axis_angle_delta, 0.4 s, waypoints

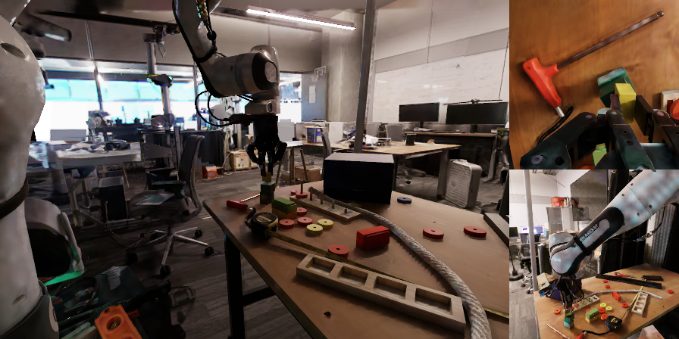R 578 237 96, 0 0 -100, 96 -27 0, 15. Camera 78 -308 255, 63 75 -20, 77 -64 -3

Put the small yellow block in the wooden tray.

position: -1.8 -4.9 3.4; rotation: -0.07 -0.08 0.99 4.4; gripper: 0.0
